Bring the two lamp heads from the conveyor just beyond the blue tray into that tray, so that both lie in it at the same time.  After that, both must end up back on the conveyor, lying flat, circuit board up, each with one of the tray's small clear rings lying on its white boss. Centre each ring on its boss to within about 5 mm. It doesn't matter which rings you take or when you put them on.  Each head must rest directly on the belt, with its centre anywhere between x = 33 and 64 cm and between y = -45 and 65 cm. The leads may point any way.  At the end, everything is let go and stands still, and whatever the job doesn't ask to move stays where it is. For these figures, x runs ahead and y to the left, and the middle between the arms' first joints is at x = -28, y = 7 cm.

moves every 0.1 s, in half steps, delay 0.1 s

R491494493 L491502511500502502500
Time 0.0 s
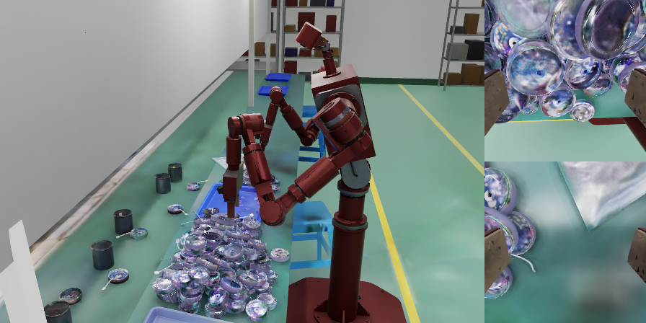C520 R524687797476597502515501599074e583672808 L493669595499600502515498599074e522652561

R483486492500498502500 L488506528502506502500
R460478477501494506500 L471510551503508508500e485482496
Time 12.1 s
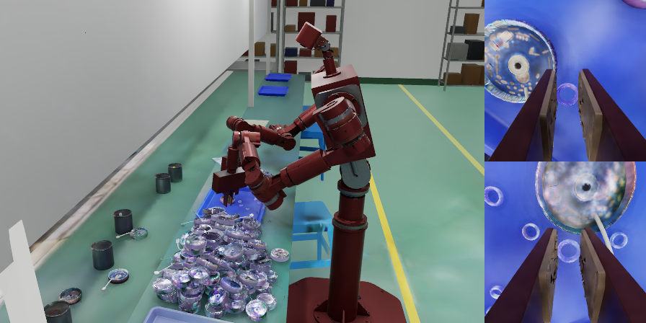C520 R491704708489599492418495557012e551659755 L483702677488599509582504557012e512645603

R475504481 L466506489
R489502491 L485504494
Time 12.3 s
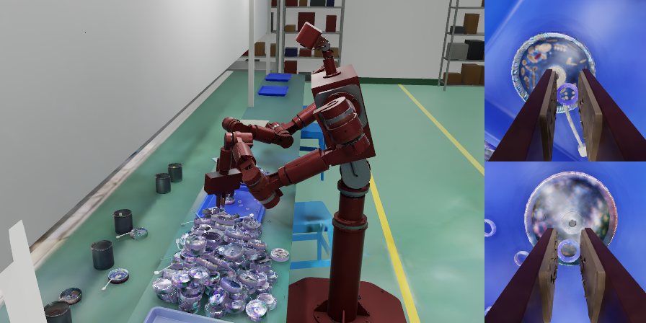C520 R487704705488599492418495557012e548656752 L477703675488599510584505554012e510643601

Re507502491
Re507504493
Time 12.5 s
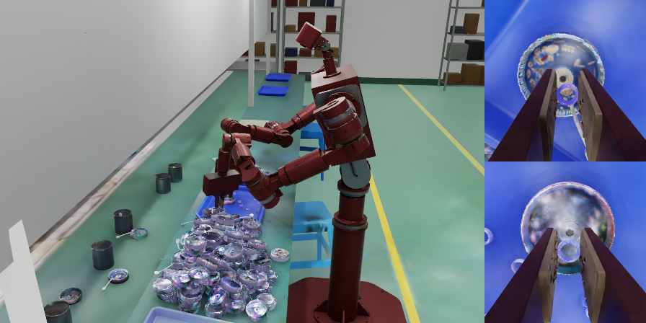C520 R485704705488599492418495557012e548655751 L476704674488599510584505554012e510643601

hold
hold
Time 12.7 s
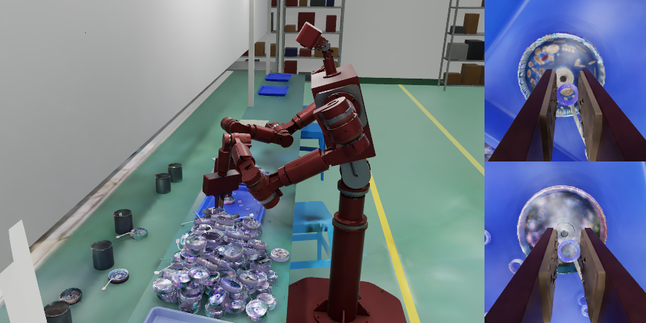C520 R485704705487599492418494557012e548655751 L476704674488599510584505554012e510643601

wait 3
R500506498 L498506502
R499510494 L495510505
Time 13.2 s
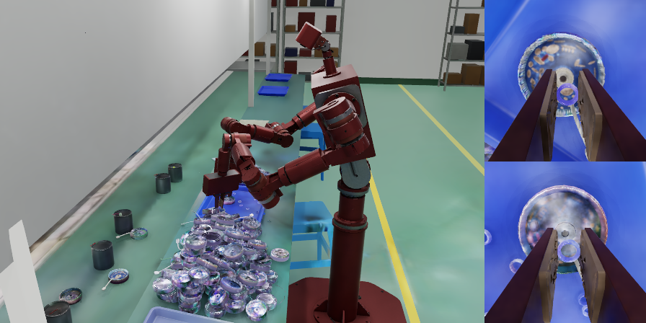C520 R485704705488599492418495557012e548655751 L476704674488599510584505554012e510643601

R497510490 L492512503
R497512490 L494512503
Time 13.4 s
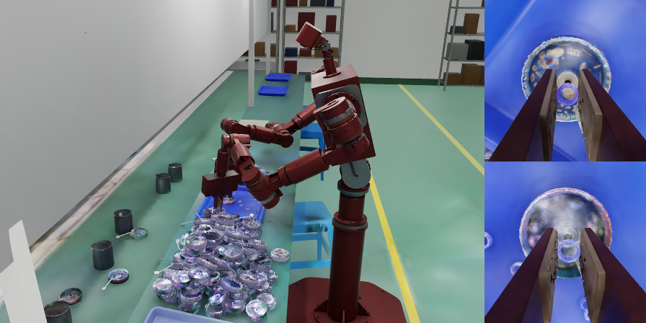C520 R485705704488599491418495557012e548655750 L475705674488599510584504554012e510643601

R499506496 L496506503
hold
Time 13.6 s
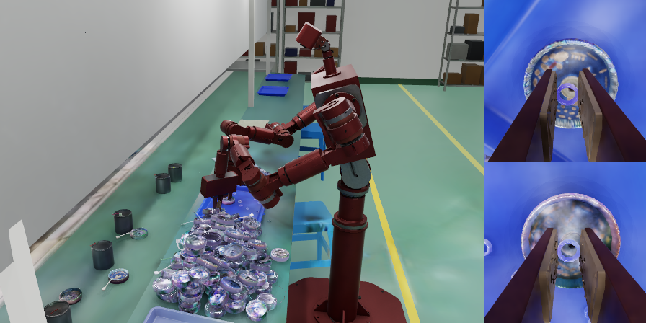C520 R485706703488599491418495557012e549654750 L474706674488599510584505554012e510643602

hold
hold
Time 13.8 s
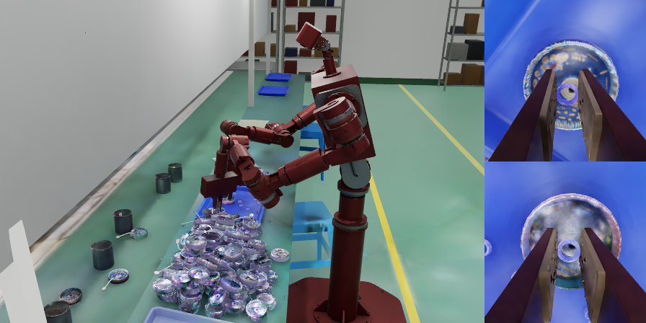C520 R485706703488599491418495557012e548654750 L474706674488599510584505554012e510643602

R496500501 L502502502
R494500501 L505502503
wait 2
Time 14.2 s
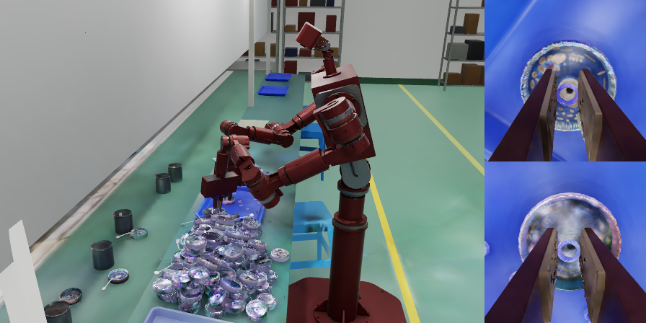C520 R485707703489599492418495557012e548654750 L475706675488599510584505554012e510643602

hold
hold
R500500500498500500514 L500500500500500500514
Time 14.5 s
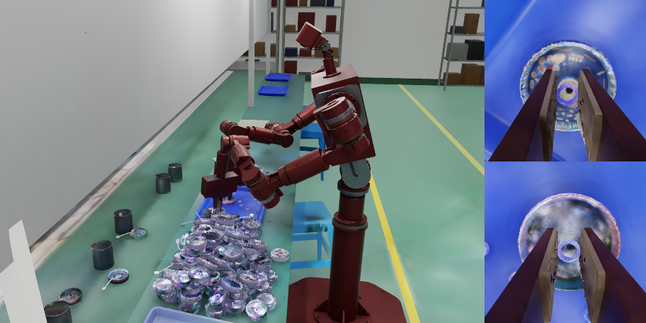C520 R485707703488599492418495557012e548654750 L475706675488599510584505554012e510643602

R500500500500500500507 L500500500498500500507
hold
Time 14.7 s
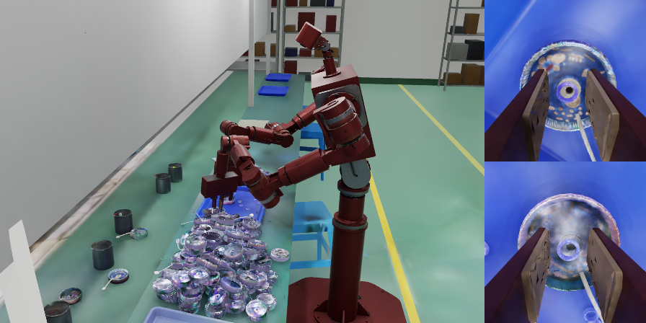C520 R485707703488599492418495557021e548654750 L475706675488599510584505554021e510643602

hold
hold
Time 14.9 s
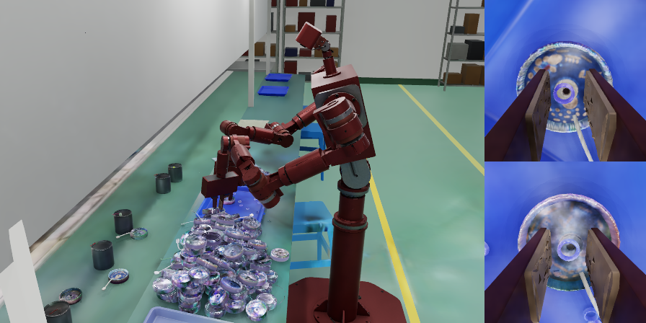C520 R485707703488599492418495557020e548654750 L475706675488599510584505554020e510643602

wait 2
R500492500 L500490500
R500484500 L500480500
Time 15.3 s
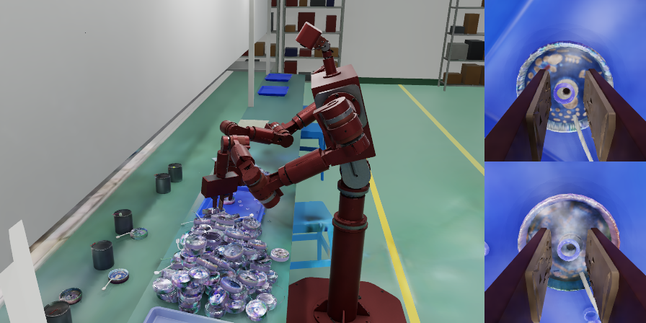C520 R485707703488599492418495557020e548654750 L475706675488599509584505554019e510643602

R500484500493500505500 L498482500507490507540
R498484498487502510500 L498486502516482514540
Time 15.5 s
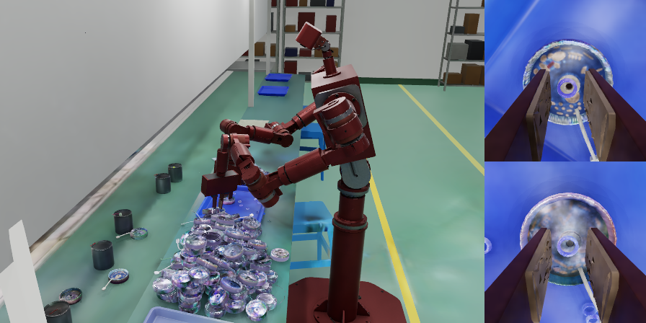C520 R484704703487599491418495557020e548654750 L475704675487599510583505556032e510643602

R498490498476504518540 L498494498523474521529
R498494498465504525540 L497498496528464528515
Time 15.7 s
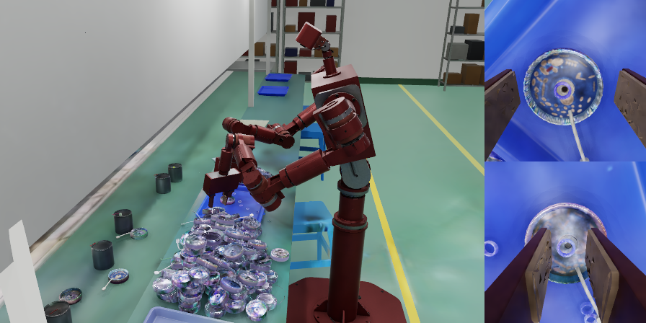C520 R484703702484598487418494557020e550656751 L475702676482597514580506560060e511645599

R500500502463504527528 L499500496531462530500
R500500500463504527515 L501502496530464528500
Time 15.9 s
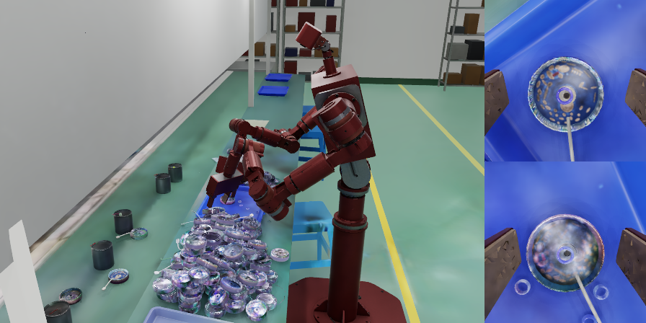C520 R483701702472591471420494560065e559665757 L474701676465591523566506575074e517653592

R502500502474504518500 L502502498521476521500
R502502502483504510500 L502502498512484514500
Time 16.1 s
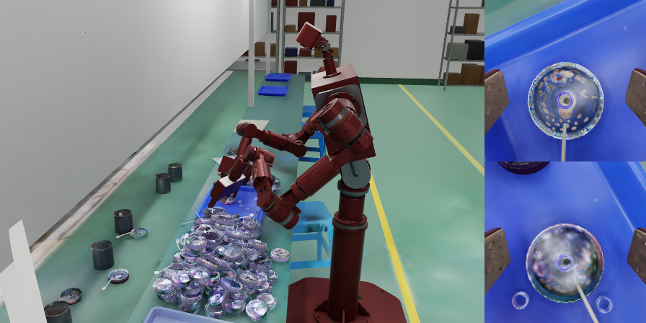C520 R483701702463584461422495562074e567670761 L474701675453584527556504583074e523658588

R500502500493502505500 L502500500505492507500
hold
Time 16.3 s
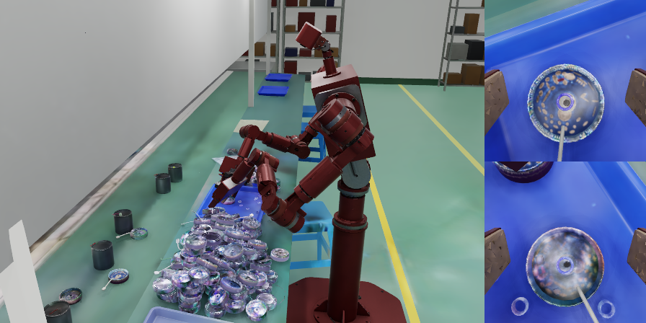C520 R483701701460580456422495563074e570672762 L474701675448581528551503586074e525661587

hold
hold
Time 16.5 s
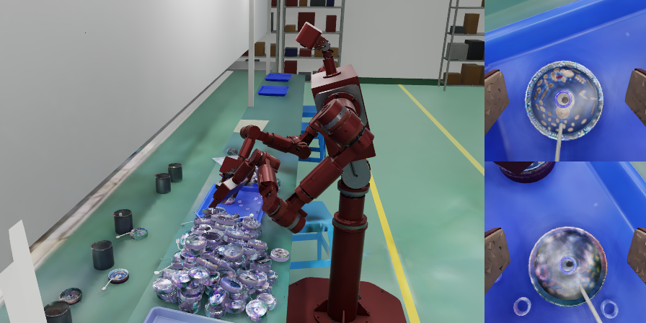C520 R483701701459580456422495563074e571673762 L474701675448581528551503586074e526661587

R503508504 L498508498
R503516508 L495514495502500498500
R503524506 L497522496
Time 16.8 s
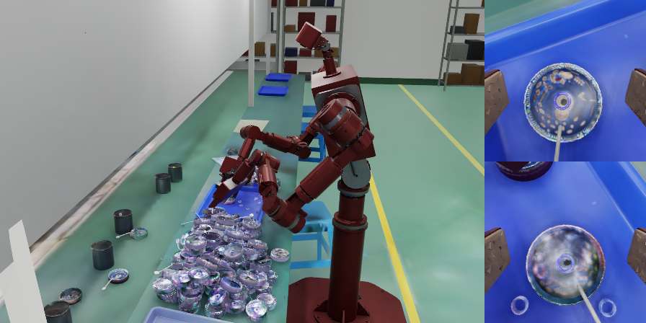C520 R483702702459580456423495563074e571673763 L474702675448581529551503586074e526661587

R502532502 L500530498
R500528500 L500526500
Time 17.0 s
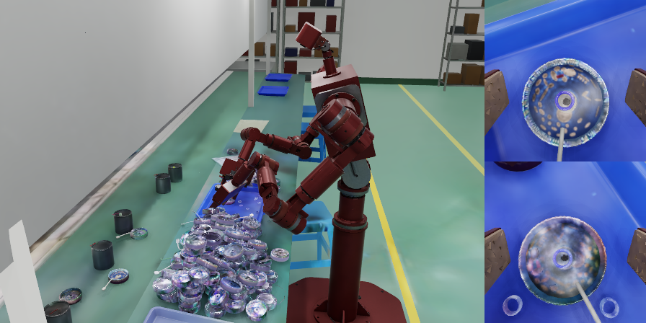C520 R483704703459580457423495563074e572674763 L474704675449581529551502586074e527662586

R500522500e500502514 L500518500
R500512500500500500495e496502515 L502510500500500500495
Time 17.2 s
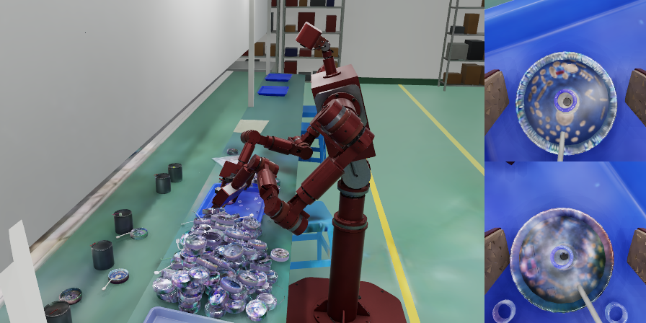C520 R483707703459580456423495563074e573674764 L474707675449581529551502586074e528662586

R500504502500498500495 L502502500500500500495
R500500500500500500490 L500500500500500500490
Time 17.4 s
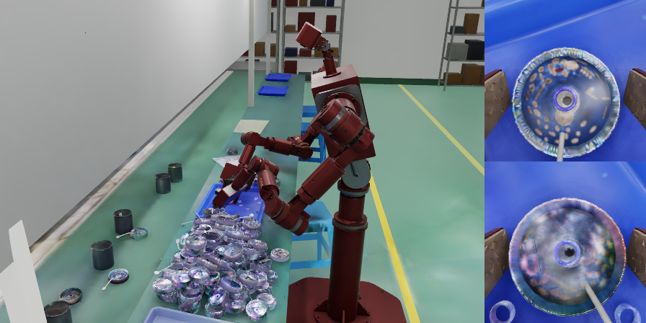C520 R484709703460580456423496563070e573674765 L474708675449581529551502586071e528662585

R500500500500500500490 L500500500500500500490
R500500500500500500490 L500500500500500500490
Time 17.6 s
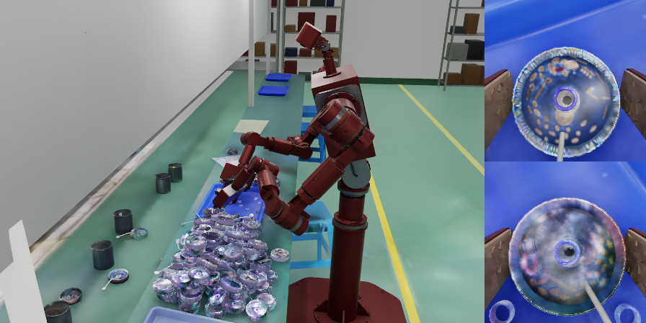C520 R484709703460580456423496563063e573674766 L474708675449581529551502586064e528662585

R500500500500500500490 L500500500500500500490
R500500500500500500490 L500500500500500500490
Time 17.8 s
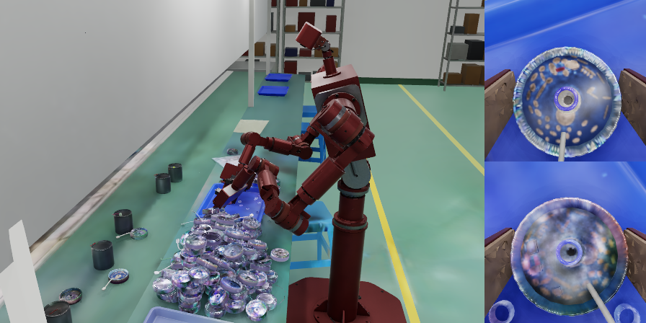C520 R484709703460580456423496563061e573674766 L474708675449581529551502586061e528662585

R500500500500500500495 L500500500500500500495
R500500500500500500495 L500500500500500500495
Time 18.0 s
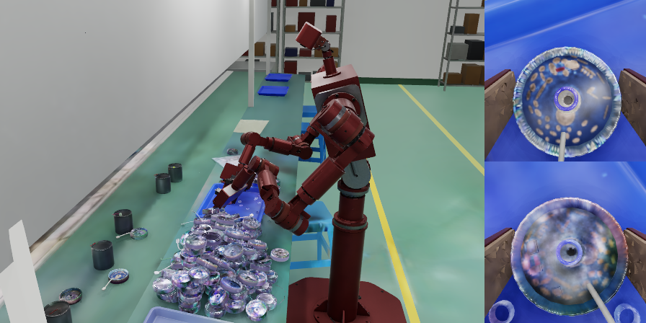C520 R484709703460580456423496563061e573674766 L474708675449581529551502586061e528662585

R500500500500500500495 L500500500500500500495
R500500500500500500505 L500500500500500500505
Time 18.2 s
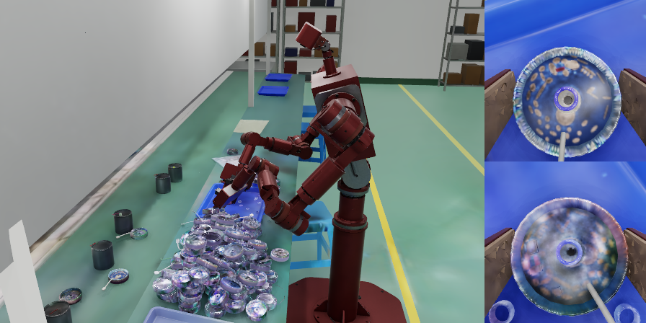C520 R484709703460580456423496563061e573674766 L474708675449581529551502586061e528662585

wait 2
R500488500500500500490 L500490500500500500490
R500476500 L500480500
R496456503 L496462501
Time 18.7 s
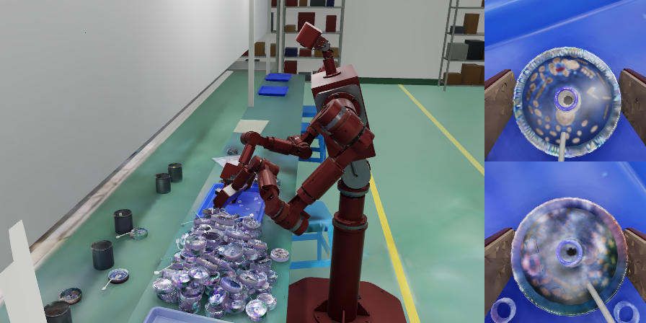C520 R484708703460581456422496563061e572674766 L474707675449581529551502586061e528662585

R493440505500502500490 L492446501
R470456518500510500490 L473458506
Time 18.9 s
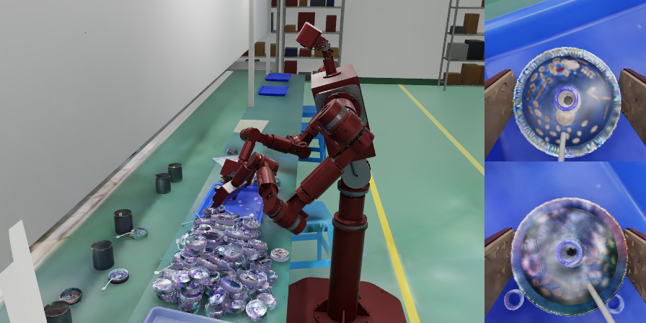C520 R484703703460581457422496563061e570673765 L473703674449581528551503586061e526661586

R452476531500516498490 L453474509500502500490
R428488549500524498490 L427486512500504498490
